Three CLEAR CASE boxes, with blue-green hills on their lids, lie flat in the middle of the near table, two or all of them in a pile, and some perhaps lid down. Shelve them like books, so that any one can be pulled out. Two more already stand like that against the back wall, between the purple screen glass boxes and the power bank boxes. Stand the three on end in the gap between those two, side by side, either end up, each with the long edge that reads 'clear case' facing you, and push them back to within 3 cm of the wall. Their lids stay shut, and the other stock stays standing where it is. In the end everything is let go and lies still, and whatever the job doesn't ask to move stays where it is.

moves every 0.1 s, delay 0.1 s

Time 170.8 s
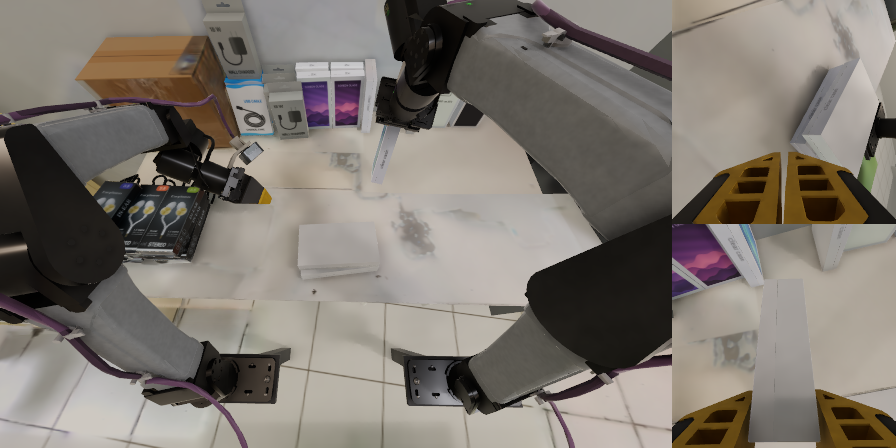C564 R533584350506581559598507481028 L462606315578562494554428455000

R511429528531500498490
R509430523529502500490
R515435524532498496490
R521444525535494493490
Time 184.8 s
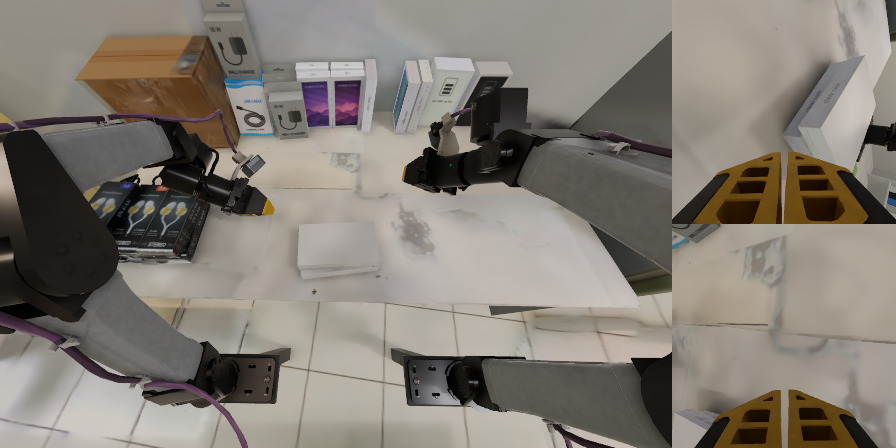C564 R535604322445574538581559502000 L465610307579561494558422475000

R484507442479492514500 L511496490491487499500
R482506441479491515500 L511498491490486499500
R484506445480492514500 L510498492491487499500
R483507447479492514500 L511499490491486499500
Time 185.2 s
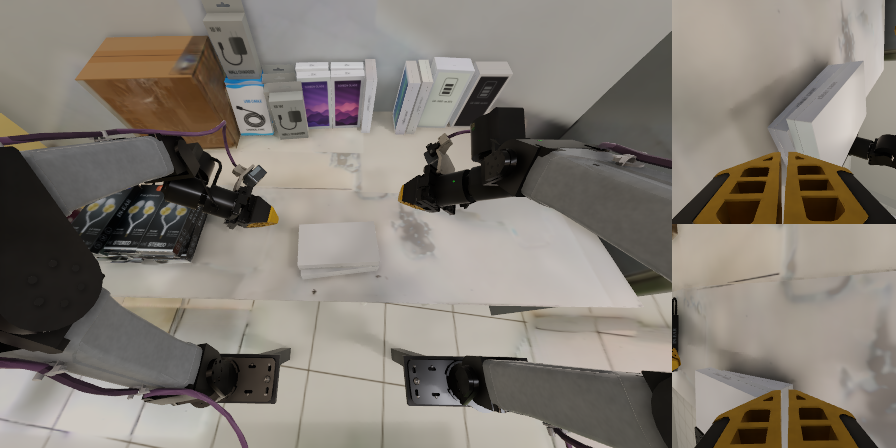C564 R533606311436573525575566498000 L467611302580560496559420490000

R483507450479492515500 L511498491491486499500
R484507454480492514500 L510498492492488499500
R485512461480493514500 L509498495493488499500
R486516468480493513500 L508499496494489498500
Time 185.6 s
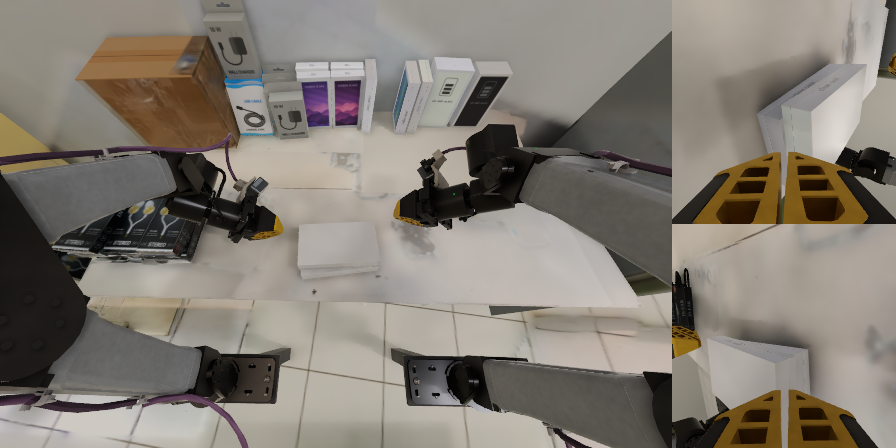C564 R529607304428568514568573496000 L470612298580560498560420506000

R487519472479494512500 L507500495494490498500
R489516474481495511500 L506498498496492499500
R491510477485496509500 L505499501499494499500
R492506480487497508500 L505499501500495499500
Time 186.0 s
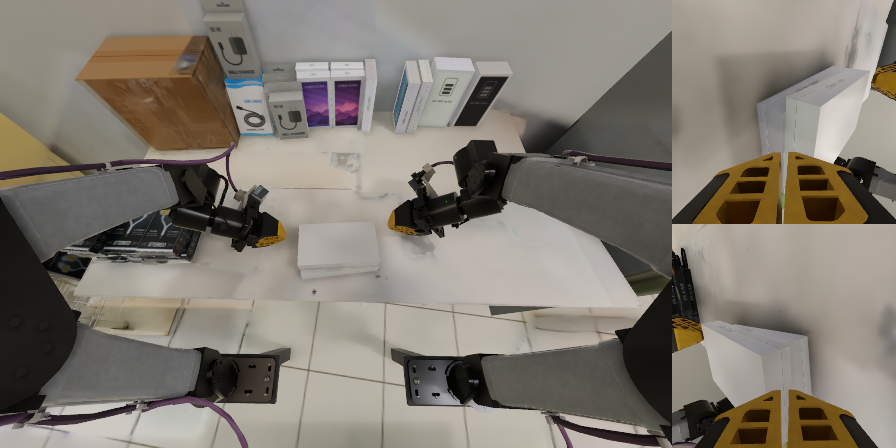C564 R527613301423564504563577491000 L471614296581559500558421518000

R493506481488497507500 L504500501501496499500
R493508482487498507500 L504500501501497499500
R493508482487498507500 L503500502502498499500
R494505483488498506500 L503498503503498500500
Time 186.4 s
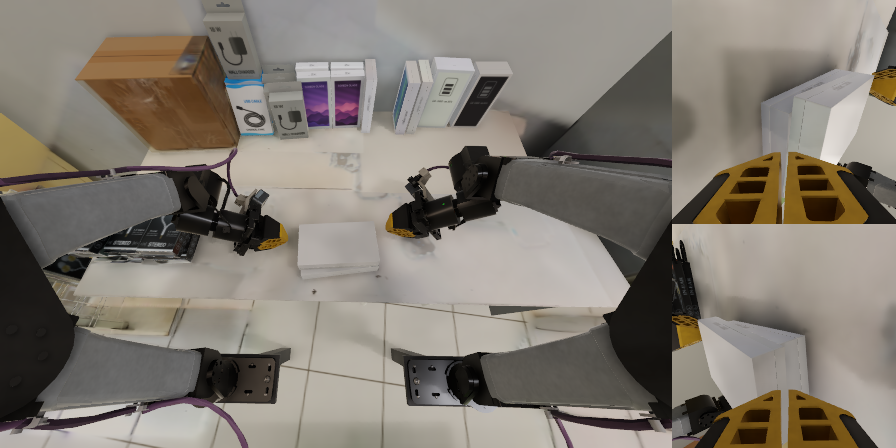C564 R527615301422562501562578490000 L472615295581559501558421522000

R494502483489499505500 L503497503503499500500
R495499484490499505500 L503496503503499500500
R495498484490499505500 L502495503503499500500
R495498484490499505500 L502495503503500500500
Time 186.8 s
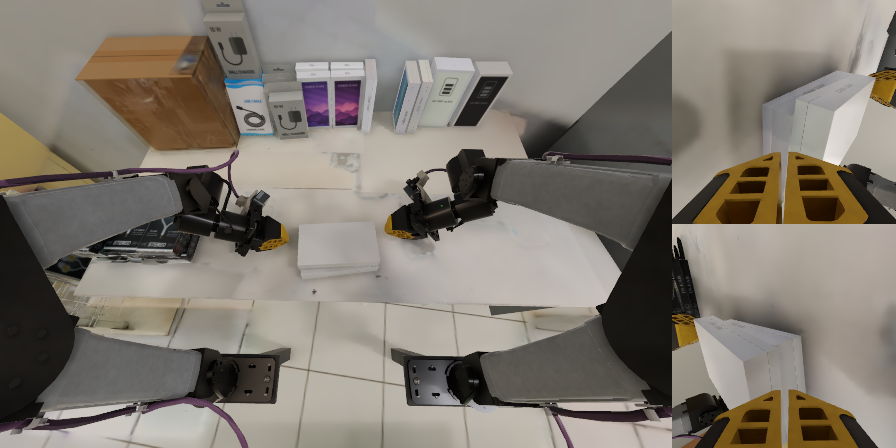C564 R526616301421561500561578490000 L472616295581559502557421523000

R495499484490499505500 L502495502504500499500
R496499485491500504500 L501496502503500499500
R497499488492500503500 L501498501
R498499490494500502500
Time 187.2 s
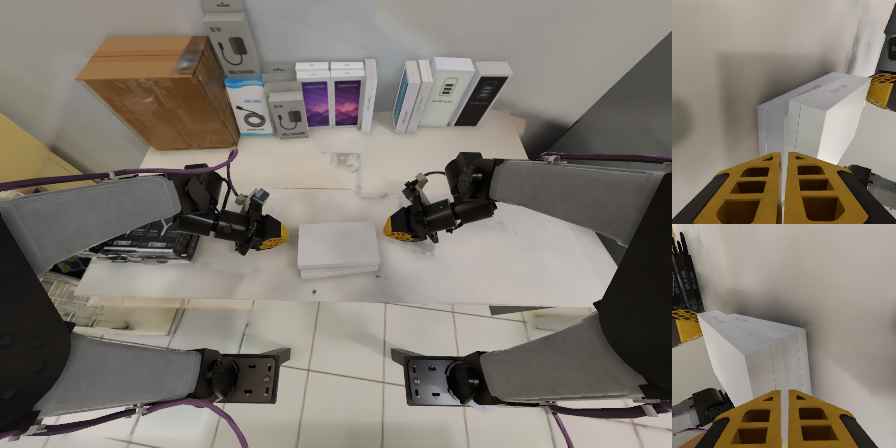C564 R525615299419559497558580487000 L472615296581559503557421520000

R499500492496500501500
R500501495
R500502497
R500502498
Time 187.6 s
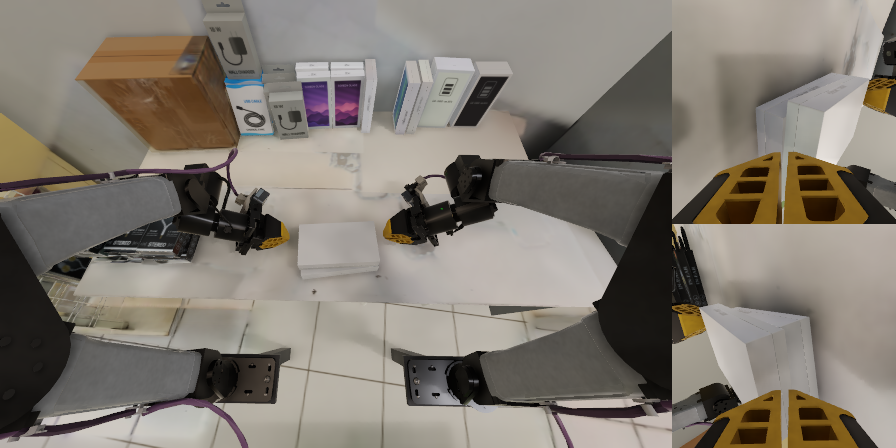C564 R525615297418557495557580484000 L472615296581558504557420520000

hold
hold
hold
hold
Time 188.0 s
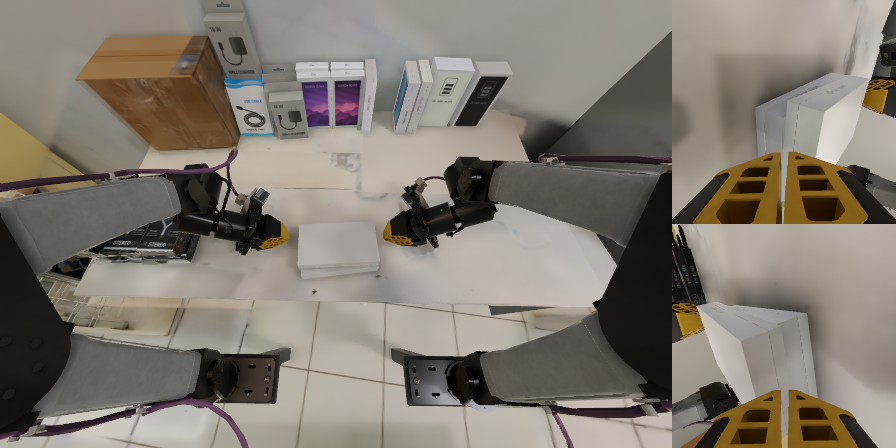C564 R525615296418557494557580483000 L473615296581558503557420520000

R495501498500497498500 L506501496500503502500
R491502496500495498500 L512503493500506503500
R491502496500495498500 L511503494500506503500
R490502495500495498500 L509503495500505503500
R490502495501495498500 L506503496500504503500
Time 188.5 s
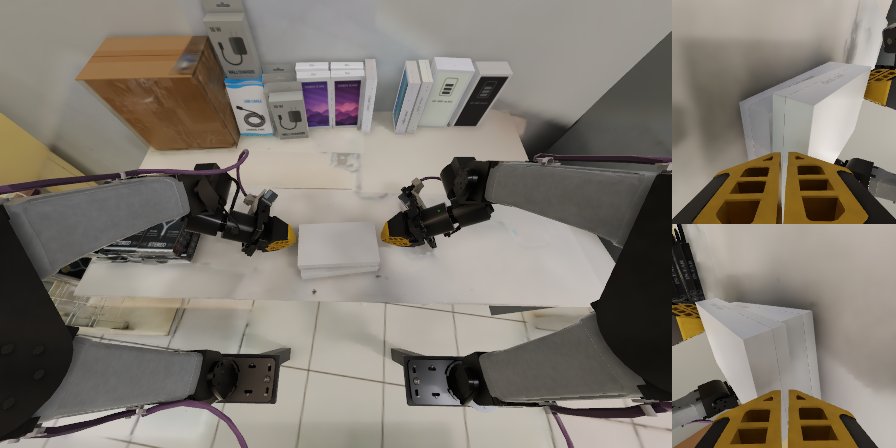C564 R523615295418557492558580485000 L477614294581558499558420517000

R491502495501495498500 L507503496500504503500
R491502495500495498500 L506503496500504503500
R492502496501496498500 L505503497500503503500
R492499497500496500500 L506501497500503501500
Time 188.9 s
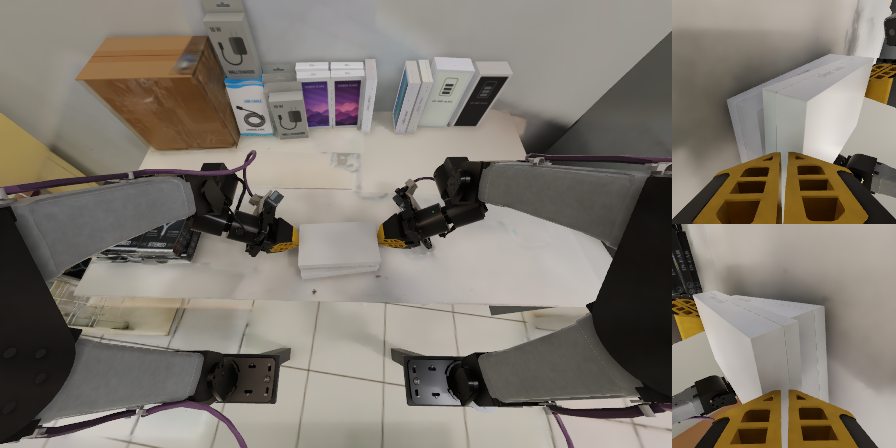C564 R521616294419557490558580487000 L479614293581559496559421515000

R490497496500496501500 L508498497500503498500
R490497496500496501500 L508498497500503498500
R490497497500497501500 L508498497500503498500
R490497497500497501500 L508498497500503498500
R490497497500497501500 L508498497500503498500
R490497497500497501500 L508498497500503498500
R490497497500497501500 L508498497500503498500
R490497497500497501500 L508498497500503498500
R490497497500497501500 L508498497500503498500
R490497497500497501500 L508498497500503498500
R491497497500497501500 L508498497500503498500
R491497497500497501500 L508498497500503498500
R490497497500497502500 L508498497500503498500
R490497497500497502500 L508498497500503498500
R490498497500497501500 L508502497500503498500
R490500497500497501500 L508505497500503498500
R490500497500497502500 L508505497500503498500
R490500497500497502500 L508505497500503498500
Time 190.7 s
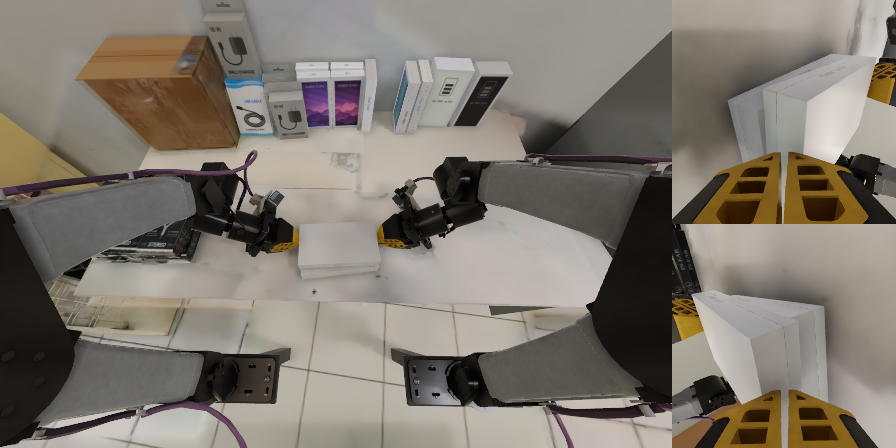C564 R521616294419558490559580487000 L479615293580560496560421514000

R487497496500497504500 L511501497500503495500
R484494495500496506500 L514498497500504493500
R483482496500496507500 L515485498500503492500
R482470497500497508500 L516473498500503491500
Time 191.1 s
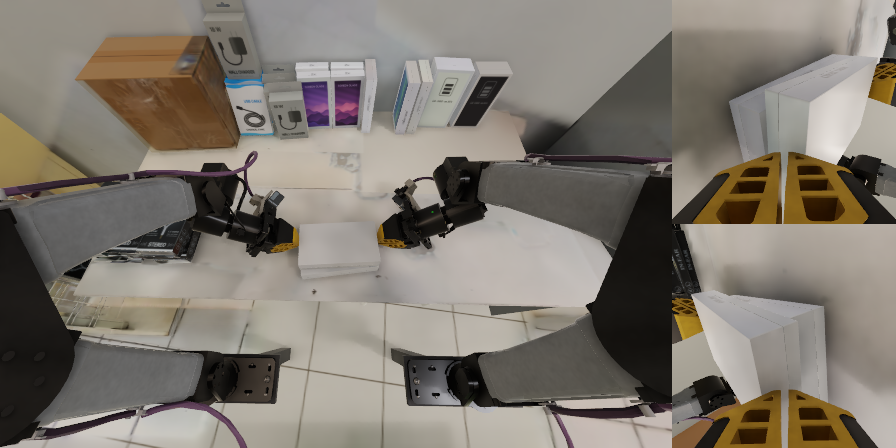C564 R521616294419558490559580487000 L479615293580560496560421514000

R483459499507493509500 L515462500507507491500
R483449501514490510500 L515451502514510491500
R483448507522488511500 L516450508520513490500
R483451510526486512500 L516456509523515490500
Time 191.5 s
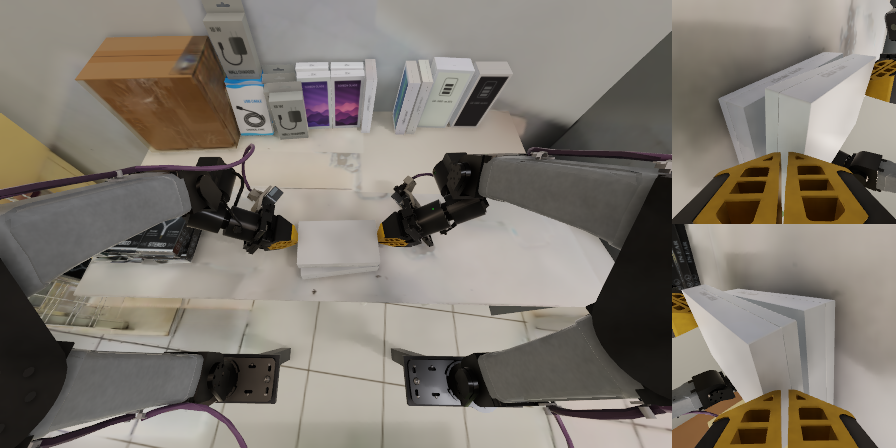C564 R521611295420559488560580495000 L478609294579561499561421503000

R483457513528485513500 L517465510523516490500
R482460516529485513500 L517470511524517490500
R482462519530485513500 L517470515525517490500
R481463522530484513500 L518469519526518490500
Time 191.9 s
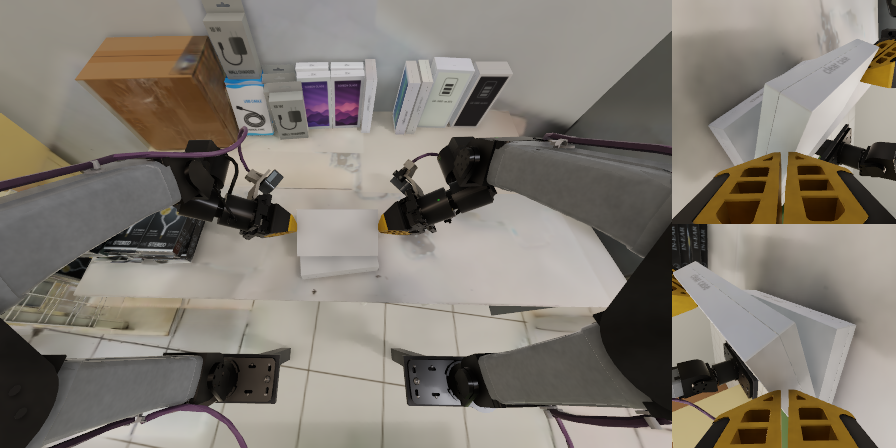C564 R521607299421560491558579519000 L478604298579561502560423479000

R481464525531484513500 L519471521526518490500
R480466526530484514500 L519474522525518490500
R480470525529483514500 L520479522524518491500
R479471526529483514500 L521481523525519491500
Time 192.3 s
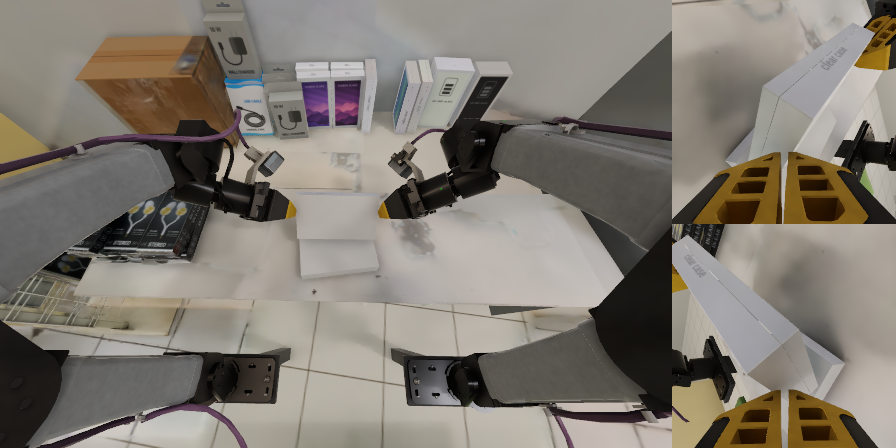C564 R521604306421561496552571548000 L478600305579561507557433452000

R479470527530483514500 L521481524526519491500
R479469527531483514500 L522481525527520491500
R478468526532483514500 L523482524528520491500
R478468526532483514500 L523482524529520491500
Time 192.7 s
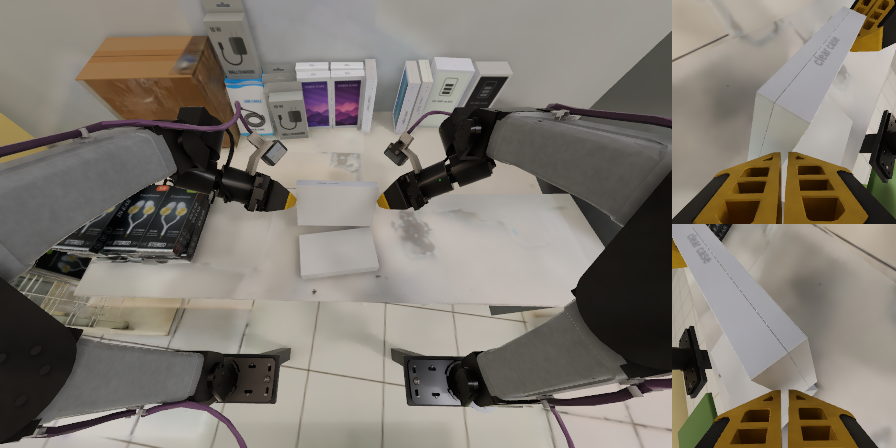C564 R521603312421562498545560566000 L478599311579561509551444435000

R477469523533483514500 L524482522530520491500
R477469522533482514500 L524482520530520491500
R477471518534482514500 L524485517530520492500
R477473517534482514500 L525487514530521492500
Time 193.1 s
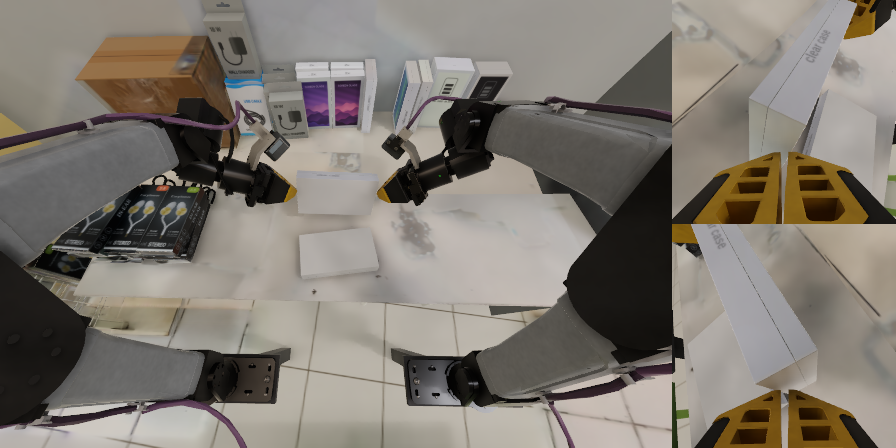C564 R521603317421562501535544583000 L478598316579561513543462418000

R476477512535482514500 L525491510530521492500
R476480508535482513500 L525496505530521493500
R477486503534482513500 L525502501529521493500
R477486501534481513500 L525506496529521493500
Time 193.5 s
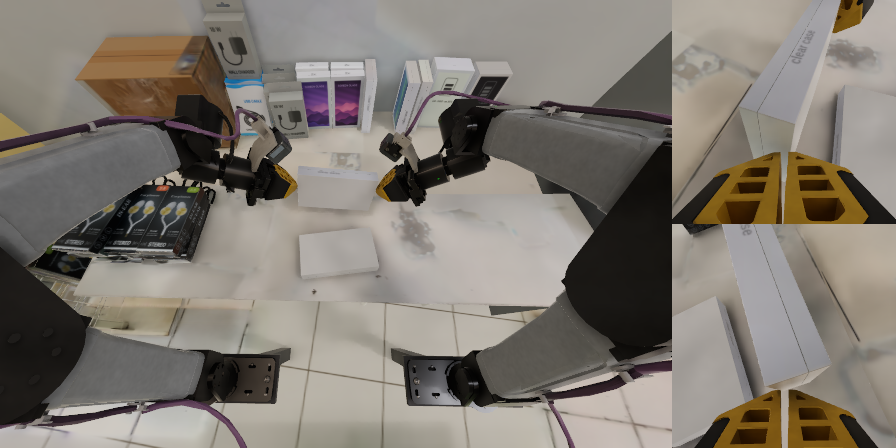C564 R521606318420560504523525594000 L479600318579558517532484407000

R481487504529486513500 L520508499523516494500
R493496508522493507500 L502514506517507497500
R498496509516497505500 L495509511512502498500
R501497512514499501500 L493511512508500501500
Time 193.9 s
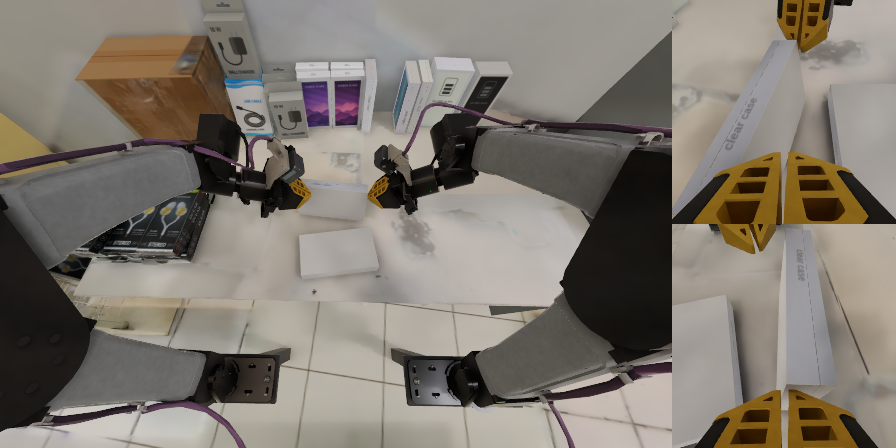C564 R517608316415552504511511599000 L485603315585551514518497402000

R503499512512500498500 L492514511505498504500
R504502512510501496500 L492518509502498505500
R505504511509501495500 L491521508501497506500
R506505511508501495500 L490520509501497507500
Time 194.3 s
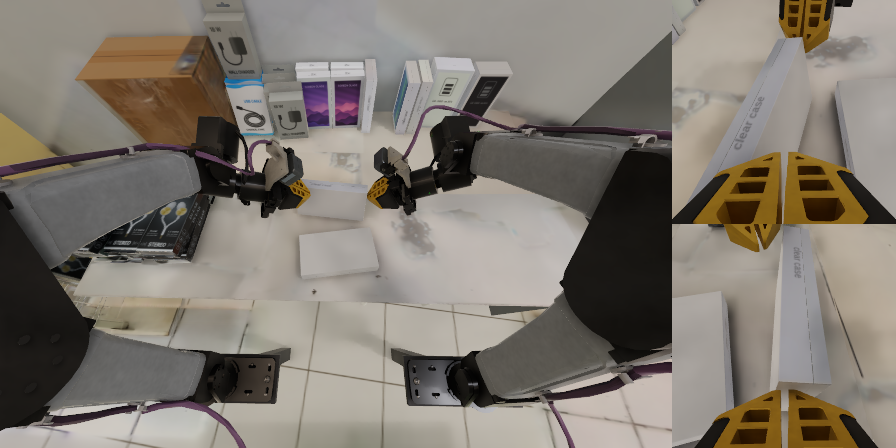C564 R517608317415552506511507599000 L485603316584551516518501402000

R506507510507502495500 L490522509500497506500
R506509509506502495500 L490524508500497506500
R507511509505502495500 L490527508499497506500
R507510510505502496500 L489528507498497506500
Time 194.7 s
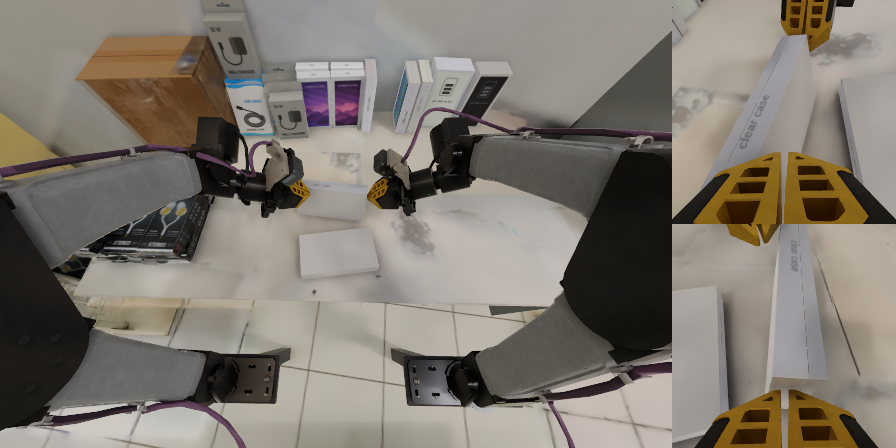C564 R517610317415553506511505599000 L484604317584551517517504402000

R506508510505502496500 L489528506497496506500
R506508509504502496500 L489528505496496506500
R506508509504502496500 L490524505496497505500
R506507508504502496500 L491518508498497504500
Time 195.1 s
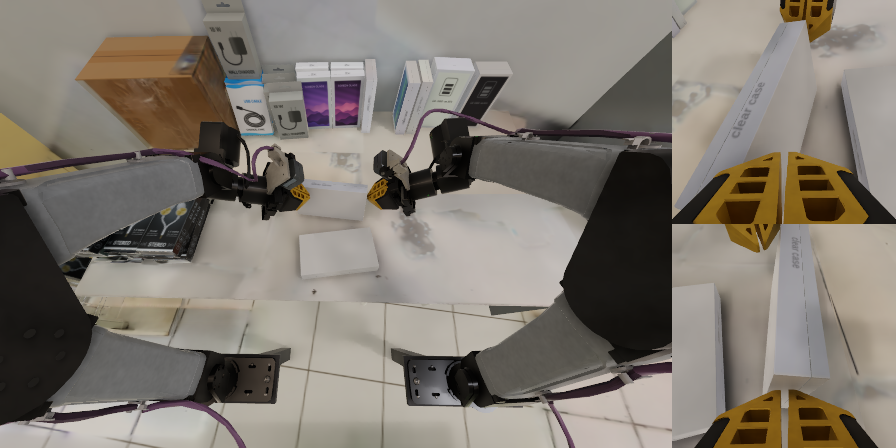C564 R517610318415553507511504599000 L484607316583553517518503402000

R506507508503502496500 L492516508499497504500
R506507508503502496500 L492516508499497504500
R505506507503502497500 L493513507499498504500
R504504505502501498500 L495508505
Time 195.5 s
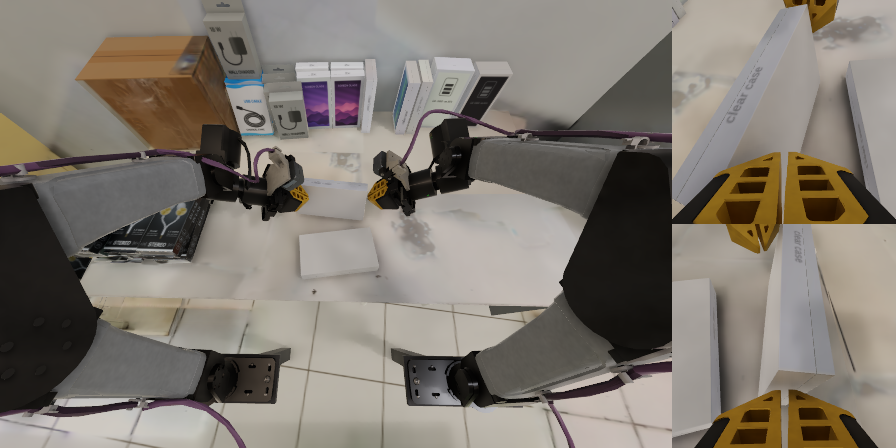C564 R518612319417555509511501599000 L482611318581556518520501402000

R503502503 L498502503
R502501502 L500498502
R501499502 L501497502
R501498502 L501497502
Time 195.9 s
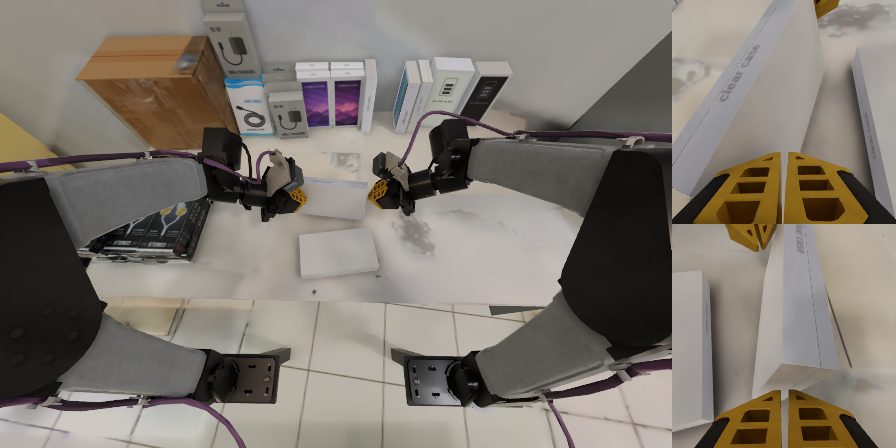C564 R518613319418556509512501599000 L482612318580557518521501402000

R501498501 L501496502
R501498501 L501497502
R501498501 L501497502
R500498501 L501497501
R500498501
R499498501
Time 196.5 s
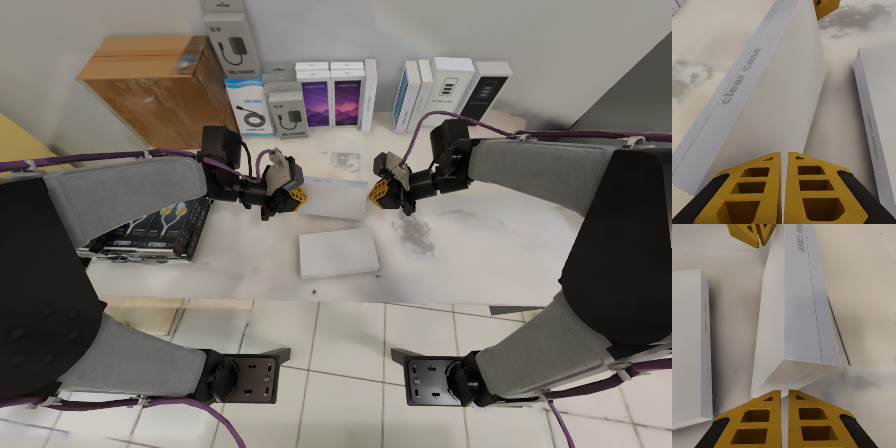C564 R518613319418556510512501599000 L482611319580557518520503402000

R499498501
R504498500 L501501495497500499500
R509497500 L500502492495500499500
R515493500 L500503489493500499500
R517490498 L500504487492500500500
R507482493493501496500 L499504486491500500500
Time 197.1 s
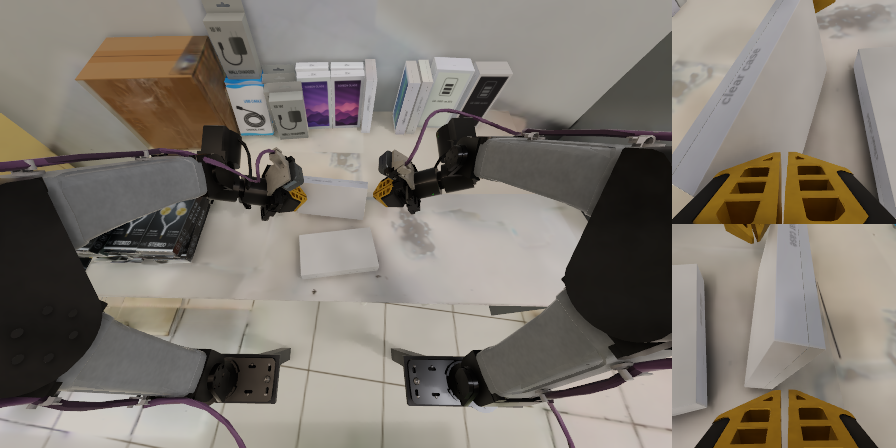C564 R523611321418556512513497599000 L482611318580557518520502402000

R496475489487503491500 L498504486490499499500
R489469486483505487500 L496504486490499499500
R486464483481507484500 L494504487490498499500
R490471483468521487500 L492503489491497499500
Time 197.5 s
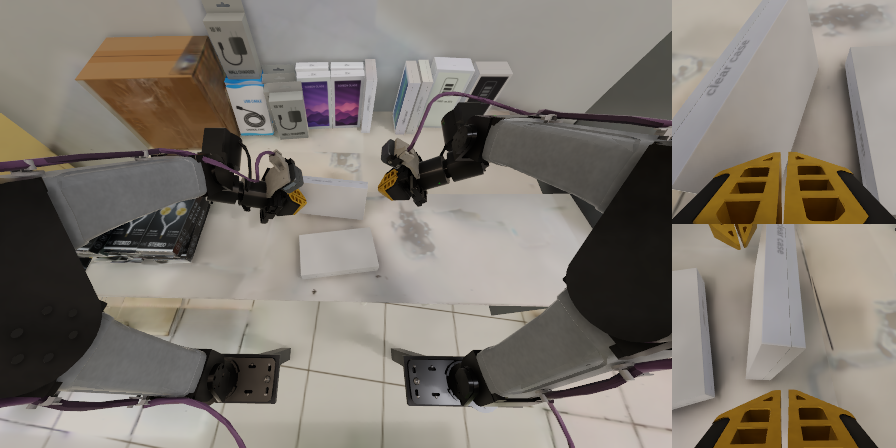C564 R522605321424564508516506599000 L481612316580558515521496402000

R496480484456535491500 L490503491491497499500
R501490485447548493500 L488502493492496499500
R502495487443553494500 L485502494493495499500
R499493490444556494514 L486502493487492499500
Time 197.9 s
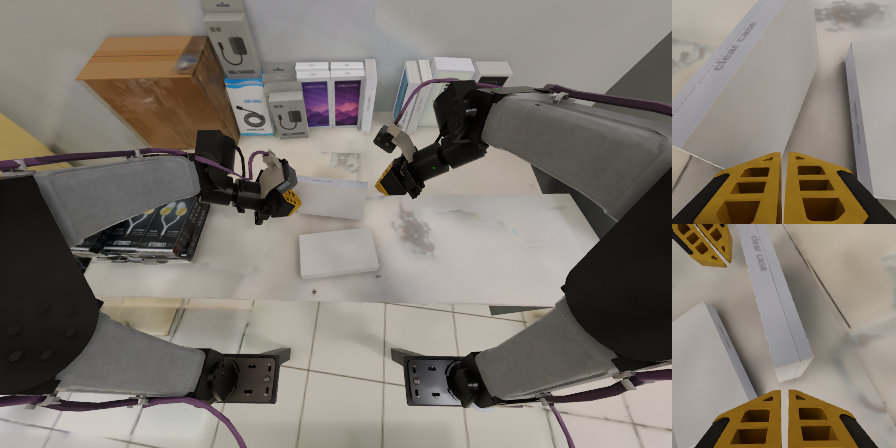C564 R521602320431572505550542576000 L477612316579558516525493404000

R498492492445558494507 L488501491480490498500
R498494492445560494523 L490500488474488497500
R499497492445561493517 L490501487470486497500
R499498493446563493534 L489503485468485497500
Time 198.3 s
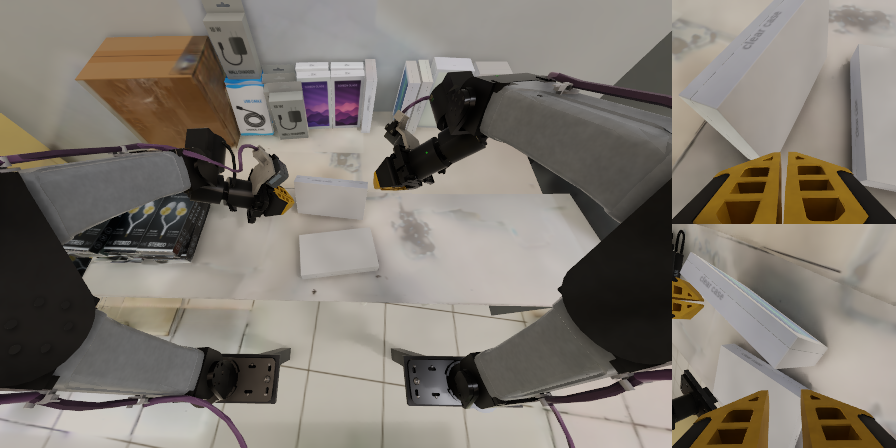C564 R521600319436577504577563512026 L473611316579559516534480408000

R499500493447563492523 L489504484466484497500
R500503492448564492534 L489504484466484497500
R500504493448565491522 L489503484466484498500
R500504493450567491529 L489503483466484498500
